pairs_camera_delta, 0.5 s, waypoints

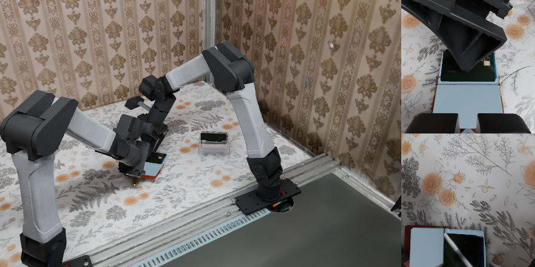R -160 57 1252, -49 81 32, 24 -23 94, 56. L -189 131 1161, 16 24 96, 97 14 -20, 0. Camera 762, 0 -84 -55

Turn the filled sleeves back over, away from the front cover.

R: position x=-2 y=+3 z=-6 rotation rx=+0.4 ry=+0.0 rz=+0.3 grip=-1 | L: position x=-1 y=+5 z=+0 rotation rx=-1.2 ry=-0.1 rz=+0.4
